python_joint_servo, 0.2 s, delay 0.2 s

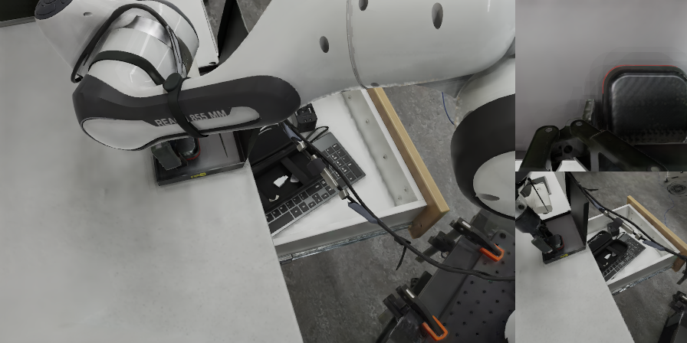R joints 10 51 14 -64 -19 104 -33, 695 190 13, -12 -18 -98, -85 53 0, 81. Camera 313 380 632, 33 -36 -87, -73 -68 0
arm.servo_j([0.169, 0.891, 0.237, -1.115, -0.326, 1.814, -0.572])
arm.gripper.move(0.081)

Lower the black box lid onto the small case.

arm.servo_j([0.110, 0.698, 0.263, -1.260, -0.279, 1.809, -0.607])
arm.gripper.move(0.063)
